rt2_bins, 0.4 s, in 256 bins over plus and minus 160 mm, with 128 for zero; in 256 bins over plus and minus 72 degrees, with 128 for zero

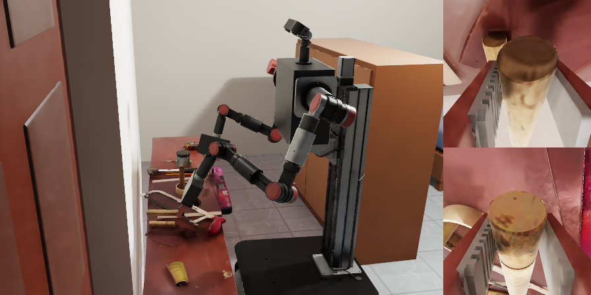R 384 -152 72, 29 33 -90, -94 28 -20, 22. L 519 248 73, 46 -7 -88, 14 99 0, 23. Camera 514 1775 889, -9 -93 -34, -99 10 0

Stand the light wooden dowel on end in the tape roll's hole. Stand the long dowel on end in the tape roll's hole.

0 165 128 164 76 102 182 212 128 128 128 128 128 128 208
